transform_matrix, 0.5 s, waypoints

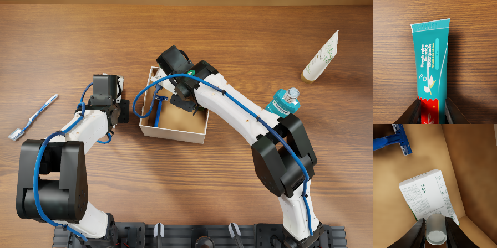R 392 37 88, 32 3 -95, 86 -42 28, 18. L 366 260 28, 44 12 -89, 0 -99 -13, 21. Camera 31 37 927, 30 0 -95, 1 -100 0
right matrix: 0.392 0.861 0.323 0.392 0.905 -0.424 0.030 0.037 0.163 0.280 -0.946 0.088; gripper: 0.018
left matrix: 0.900 0.000 0.436 0.366 -0.056 -0.992 0.116 0.260 0.432 -0.129 -0.893 0.028; gripper: 0.021

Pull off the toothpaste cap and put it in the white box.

right matrix: 0.411 0.861 0.298 0.393 0.892 -0.448 0.064 0.044 0.189 0.239 -0.953 0.058; gripper: 0.004
left matrix: 0.912 -0.004 0.410 0.355 -0.058 -0.991 0.120 0.261 0.406 -0.133 -0.904 0.019; gripper: 0.014
